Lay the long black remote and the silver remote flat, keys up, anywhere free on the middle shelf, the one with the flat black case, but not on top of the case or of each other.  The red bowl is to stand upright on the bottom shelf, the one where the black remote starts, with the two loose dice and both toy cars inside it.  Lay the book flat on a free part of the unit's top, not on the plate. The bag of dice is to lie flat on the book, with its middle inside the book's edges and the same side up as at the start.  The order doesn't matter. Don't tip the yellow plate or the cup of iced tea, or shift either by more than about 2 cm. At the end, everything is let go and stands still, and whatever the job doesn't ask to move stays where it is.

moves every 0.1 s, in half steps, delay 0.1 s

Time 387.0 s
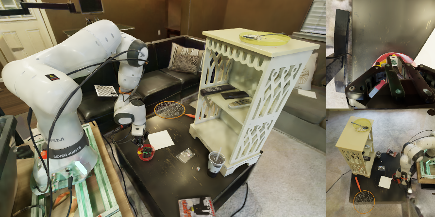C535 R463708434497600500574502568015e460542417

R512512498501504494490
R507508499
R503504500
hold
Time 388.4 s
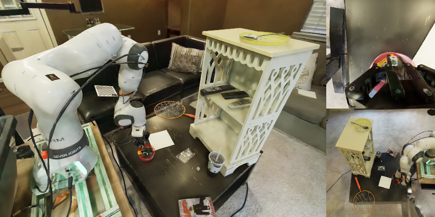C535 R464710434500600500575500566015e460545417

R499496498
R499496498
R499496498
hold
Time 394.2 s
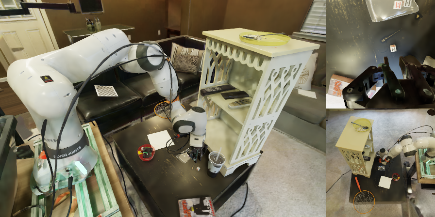C535 R551703398508599486589500545025e477549403

R518536509
R515534508
R515534508
R514530507
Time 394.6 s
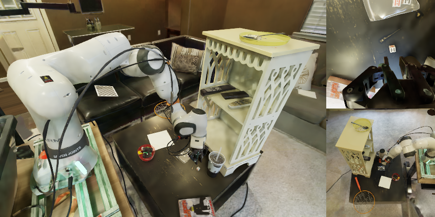C535 R553706398508599485590500545025e477553403

R512524508
R511520509
R509516511
R507514512
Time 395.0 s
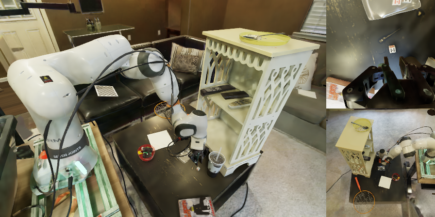C535 R553708397508599485590500544025e478555402

R506512510
R505510506
R503506503
hold
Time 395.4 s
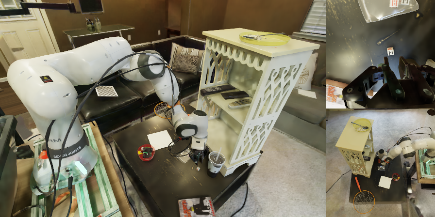C535 R554709399507599485590500544025e477557402

hold
R497496500
R497496500
R497496500
R496496498
R496496498
R496496498
R496496498
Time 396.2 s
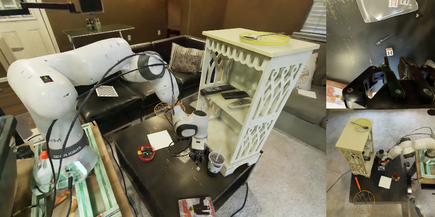C535 R555710399508598484590500544025e477558402

R496496498
R496496498
R496496498
R497496500
R498496501
R501496502
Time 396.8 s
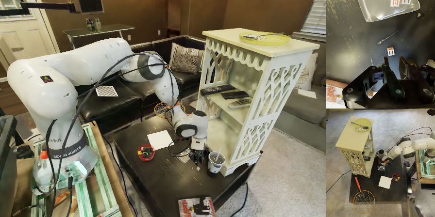C535 R554710398507598484590500544025e477558402

R501496502
hold
hold
hold
hold
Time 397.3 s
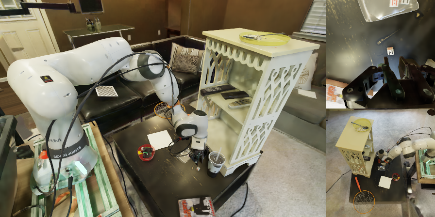C535 R554709398507598484590500544025e477557402

hold
R498506501500494500512
R498510501500486500512
R500520500500480500510
R500532500500474500500
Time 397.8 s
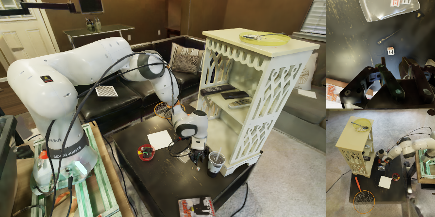C535 R554709398507598484589501546037e477557402

R504544499502478499500
R507552496503484497500
R513554497502488496500
R520552499503490495500
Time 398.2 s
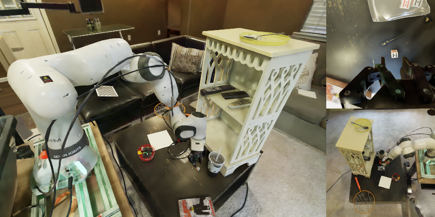C535 R552712398507598484585503552037e477559402

R521544503503492495500e515546472
R521542506505492496500
R519540505505496496500
R521538503505498496500
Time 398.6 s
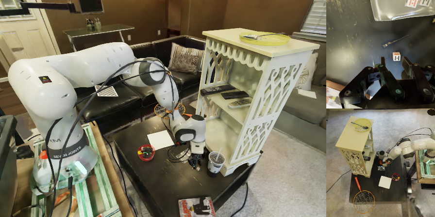C535 R552716397507598484583503555037e478562400

R519538505503498495500
R516536507503498495500
R515532508503500495500
R514526507503500495500
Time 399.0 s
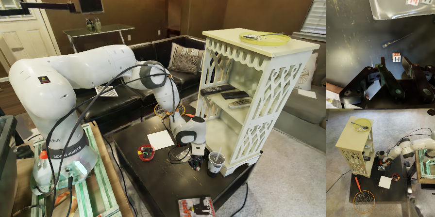C535 R553719397507598484583503555037e479565399

R515522506503500495500
R515520506
R515520506
R512518505
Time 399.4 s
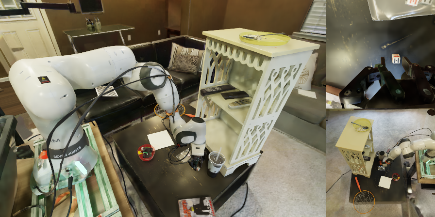C535 R553720397508598484583502555037e479566398

R508516501
R506508501
R503502500
R500498503
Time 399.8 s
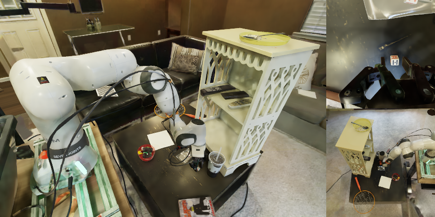C535 R555722397510598485583500555037e479569397

R498496504
R497496503
R497496500
R496496498
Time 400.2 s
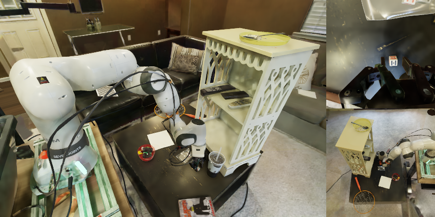C535 R555722398510598486583500555037e479569397

R496496498
R496496498
R496496498
R496496498
R496496498
R496496498
R496496498
R496496498
R497496500
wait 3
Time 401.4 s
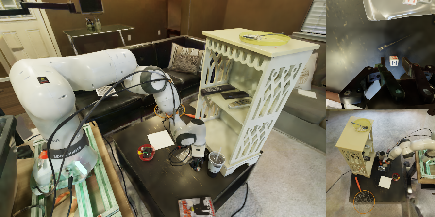C535 R555722398510598485583500555037e479568397

hold
hold
hold
R502500499500500500462
R502500499500500500462
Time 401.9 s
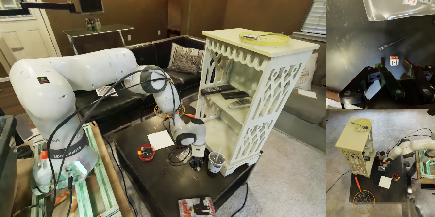C535 R554722397510598485583500555036e479568397

R502500499500500500465
R502498499500500500475
R502498499500500500484
R502498499500500500484
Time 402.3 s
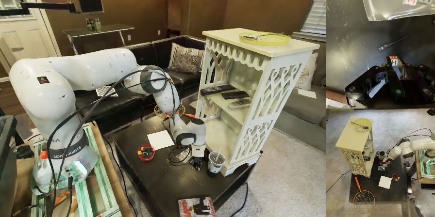C535 R555722398510598485583500555015e479568397

R498480501500498500484
R495464504e510456502
R473452512500490503490e509432511
R451444520501482504490
R425446526502476506490
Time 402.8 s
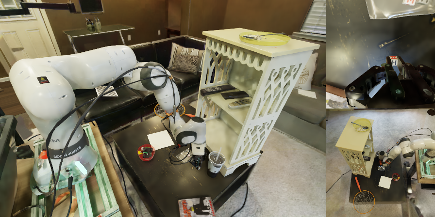C535 R554718398510598484582501557015e479564398

R408450524504470507490
R400452524504468507490
R423462514501474504490
R427464512501474504490
